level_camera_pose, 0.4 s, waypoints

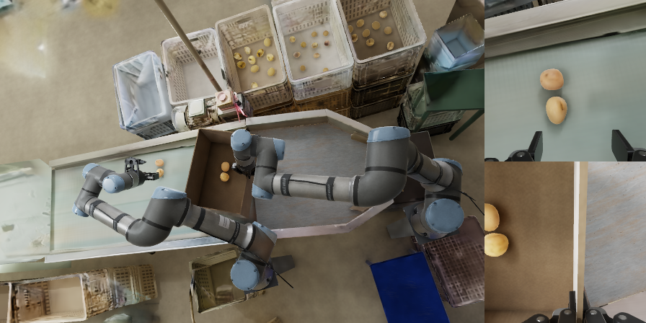R -362 1413 300, -16 96 -23, 98 12 -18, 5. L -876 1488 349, 2 94 33, 100 1 -9, 68. Camera 1607, -26 94 24, 96 27 0
R409853325484596477598512482005 L281872337502594533600501491068

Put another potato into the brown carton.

R409853325484596477598512482000 L274880337502594534600501491068
